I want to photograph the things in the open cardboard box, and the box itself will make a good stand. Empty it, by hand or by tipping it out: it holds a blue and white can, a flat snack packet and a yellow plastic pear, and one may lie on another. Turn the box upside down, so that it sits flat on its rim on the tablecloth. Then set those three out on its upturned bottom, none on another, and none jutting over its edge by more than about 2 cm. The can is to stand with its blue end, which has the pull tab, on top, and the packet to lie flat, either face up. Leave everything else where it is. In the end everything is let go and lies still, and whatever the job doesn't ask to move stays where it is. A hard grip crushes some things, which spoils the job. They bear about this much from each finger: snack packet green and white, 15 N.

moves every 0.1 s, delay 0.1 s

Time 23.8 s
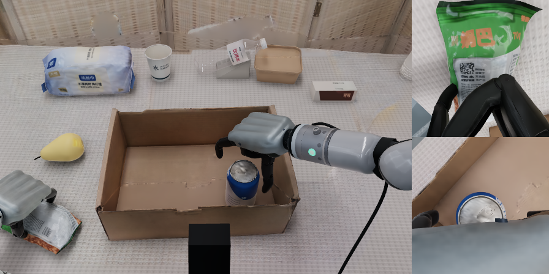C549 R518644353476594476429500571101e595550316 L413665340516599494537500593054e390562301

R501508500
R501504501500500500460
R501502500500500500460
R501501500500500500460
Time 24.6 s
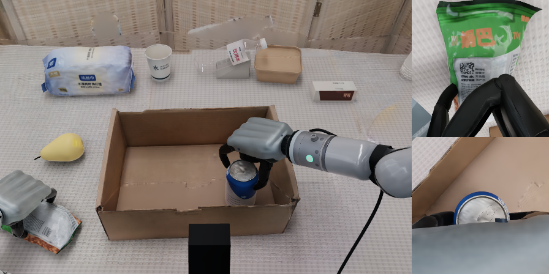C549 R518646353475594476429500570064e595552315 L413665340516599494537500593054e390562301

R501485500
R500472501
R498464503
R498475503
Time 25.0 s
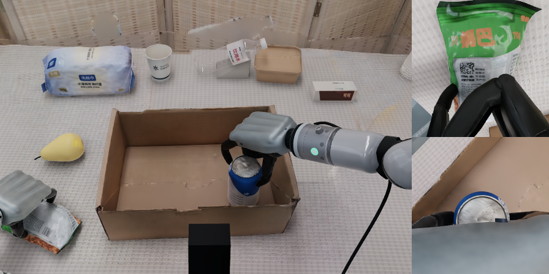C549 R518640352476594475429501570064e596547315 L413665340516599494537500593054e390562301

R499490502
R499498501
R500498502
R500498502
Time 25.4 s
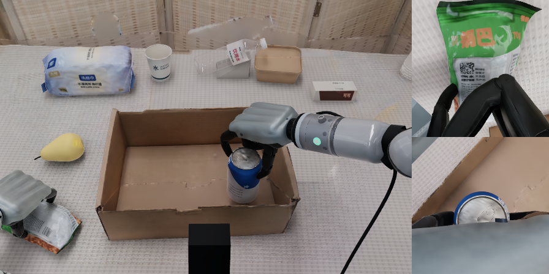C549 R518636352476594475429500570064e596543315 L413665340516599494537500593054e390562301

R500498502
R500498502
R499498501
R499499501
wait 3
R505486502500502500490 L500500500500501500532
R510472504500504500490 L500500500500501500532
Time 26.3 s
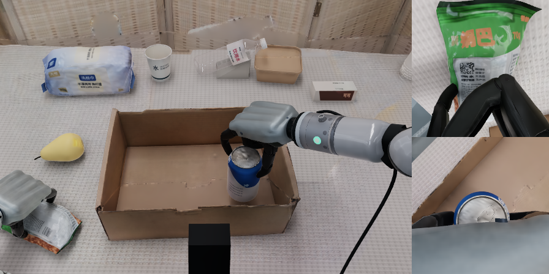C549 R518635353476594476429500571064e596541315 L413665340516599494537500593059e390562301

R513465507500505500490 L500500499500500500518
R508479503500504500490 L500500499499500500505
R511482504500504499490
R517477504499504500490
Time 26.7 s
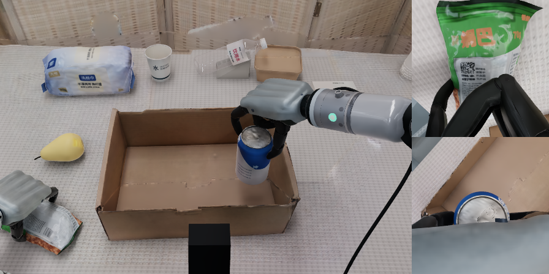C549 R522624355474594478434499575064e598530311 L413665340516598493537500593077e390562301

R520473509500505500490
R524480509500505499490 L500489501500500499500
R528485510499505499490 L501478502501499498500
R529488511500505499490 L500475503
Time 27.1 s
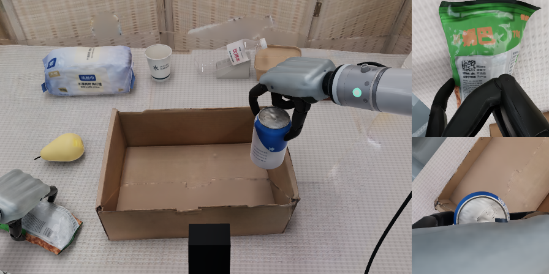C549 R530614359472594479439500579064e600522304 L413663340517598493537500593077e390560301

R530493512501504499490 L503482504501499496493
R533497512500504499490 L505486505501498494493
R538498514500505498490 L505488505501497494487
R523498508501503498490 L504492504501498496487
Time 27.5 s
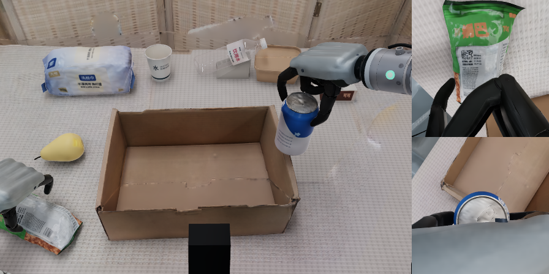C549 R542611364470593480445500584063e604520298 L415656341523597495534497594073e388555301

R523500508501502498490 L505496505501498494487
R528500511499504500490 L508497506501496491487
R539501515501505498490 L509498507502496491487
R524502508501503498490 L507499505502498494487
